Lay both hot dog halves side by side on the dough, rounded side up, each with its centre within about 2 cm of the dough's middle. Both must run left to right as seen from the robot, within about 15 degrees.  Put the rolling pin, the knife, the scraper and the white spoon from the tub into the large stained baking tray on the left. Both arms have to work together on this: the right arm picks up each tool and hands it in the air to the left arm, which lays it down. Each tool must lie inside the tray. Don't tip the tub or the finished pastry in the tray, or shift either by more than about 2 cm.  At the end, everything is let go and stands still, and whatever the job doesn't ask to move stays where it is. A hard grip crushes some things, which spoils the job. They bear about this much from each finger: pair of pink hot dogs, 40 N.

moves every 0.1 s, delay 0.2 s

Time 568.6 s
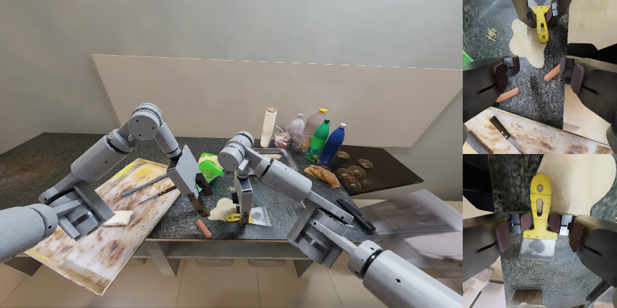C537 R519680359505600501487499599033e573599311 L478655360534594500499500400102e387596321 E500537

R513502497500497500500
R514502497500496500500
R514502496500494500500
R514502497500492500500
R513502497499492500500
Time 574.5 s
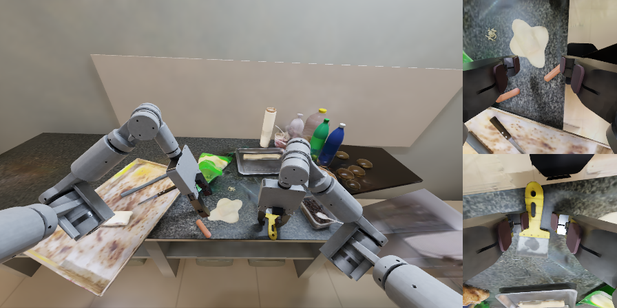C537 R552676350500600506401500516057e603617306 L478655360534594500499500400101e387596321 E500537

R504506499
R502508500e497508494
R501508500e495508494
R499507499
R500504500
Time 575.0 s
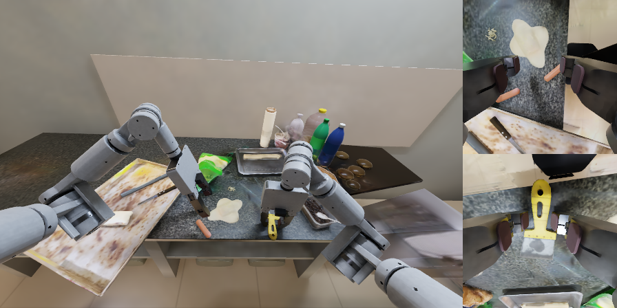C537 R555679350502600506401501517057e604619305 L478655360534594500499500400101e387596321 E500537

hold
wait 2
R500502500500500500479
R500503499500500500479
R500503499500500500507
R500503500
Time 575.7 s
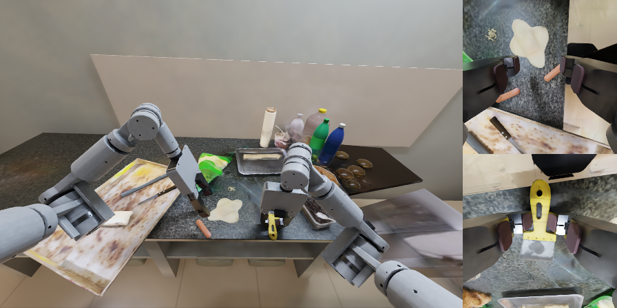C537 R555680349502600505401501517035e603620304 L478655360534594500499500400101e387596321 E500537

R500503500
R500503500
hold
hold
hold
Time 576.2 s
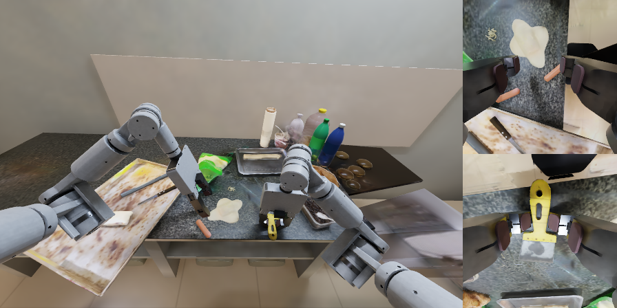C537 R555681349501600506401500516035e604620304 L478655360534594500499500400101e387596321 E500537

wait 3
R501501499499497500500
R501501499499494501500
R503501499500486501500
R500500500500500500500 B500500500
R500500500500500500500
R500508501
R498503502
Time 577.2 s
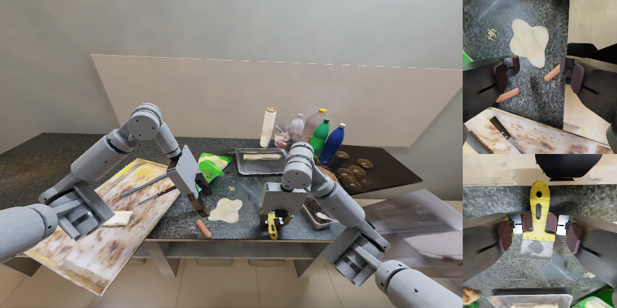C537 R554679349500600506400499506036e604619304 L478655360534594500499500400101e387596321 E500537

R496511505
R497504503
R496508503
R493505504
R489509507
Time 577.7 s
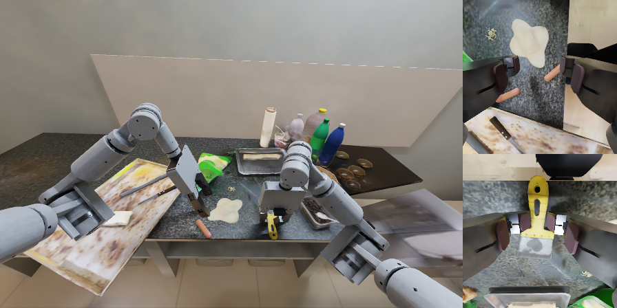C537 R553679351500600506400500504035e603618305 L478655360534594500499500400101e387596321 E500537

R494504504e498496503
R491507503
R498501502
R500502499
hold
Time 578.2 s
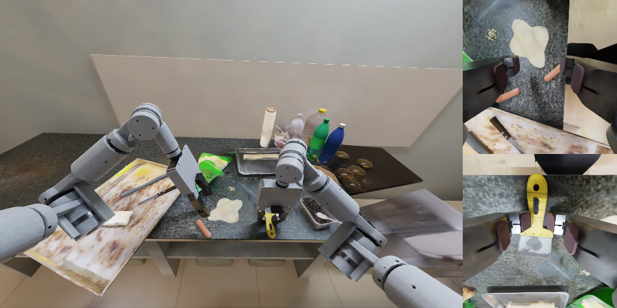C537 R551679353500600506400500505035e602616306 L478655360534594500499500400101e387596321 E500537

R500498500
R500499500
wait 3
R500497500500500500506
R500494500500500500506
R500494500
R500494500
R500496500
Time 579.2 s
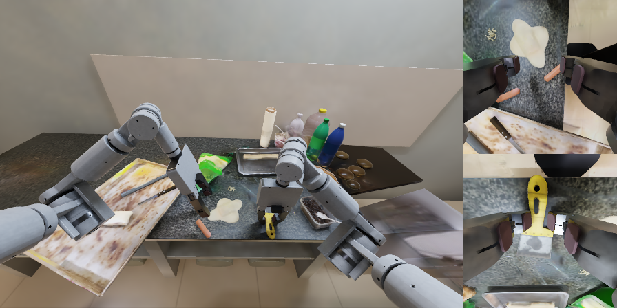C537 R551677353500600505400500505041e601616307 L478655360534594500499500400101e387596321 E500537

hold
hold
hold
R501501498501501500515
R503502497502501500515
R502502497502500500505
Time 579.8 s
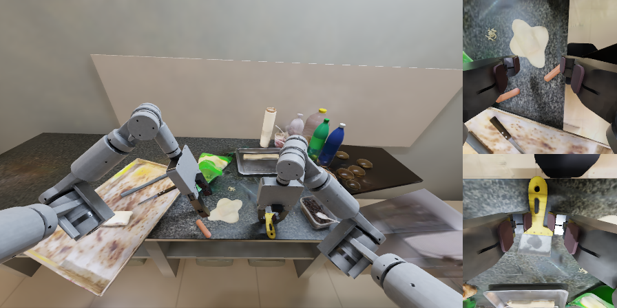C537 R550675353500600506400499506048e601615307 L478655360534594500499500400101e387596321 E500537

R501502499
hold
hold
hold
R503502498499501499500
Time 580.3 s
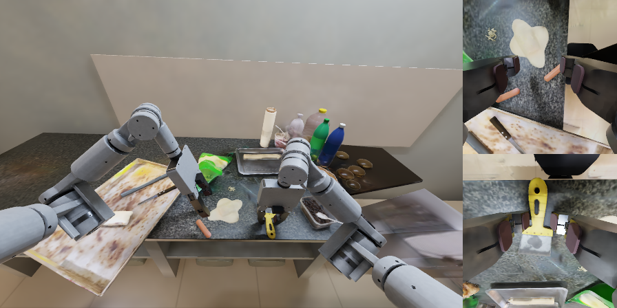C537 R551676352500600507400499506055e602617306 L478655360534594500499500400101e387596321 E500537

R506504497
R504507498
R501509499
R500508500
R500508500
R501505500
